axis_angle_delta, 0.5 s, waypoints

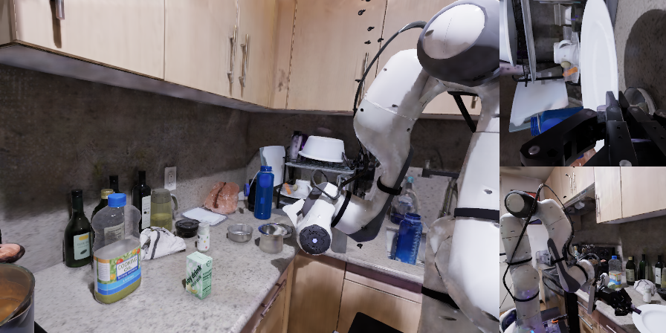R 388 -336 156, 36 -91 -21, -6 20 -98, 4. Camera 96 488 470, 57 -81 -16, -81 -58 7

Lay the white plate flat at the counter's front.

position: 5.3 20.8 0.2; rotation: -0.04 0.02 1.00 21.6; gripper: 0.0
